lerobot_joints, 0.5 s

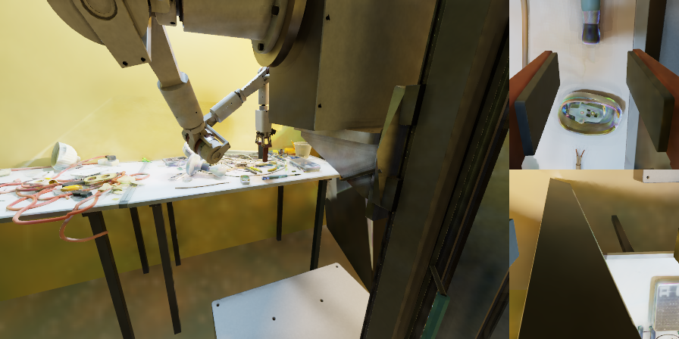R joints 87 29 -53 -118 132 101 -135, 192 -471 360, 0 1 -100, 3 100 1, 78. L joints -129 -107 151 -95 -32 124 11, 419 8 104, 1 0 -100, -100 -1 -1, 39. Camera -324 312 302, 90 -32 -30, -34 -94 0
{"right_j1.pos": 87.1, "right_j2.pos": 28.9, "right_j3.pos": -52.8, "right_j4.pos": -117.8, "right_j5.pos": 132.3, "right_j6.pos": 101.2, "right_j7.pos": -135.1, "right_grip.pos": 100, "left_j1.pos": -129.3, "left_j2.pos": -106.9, "left_j3.pos": 151.3, "left_j4.pos": -95.0, "left_j5.pos": -32.1, "left_j6.pos": 124.0, "left_j7.pos": 10.6, "left_grip.pos": 50}

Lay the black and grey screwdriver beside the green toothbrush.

{"done": true}
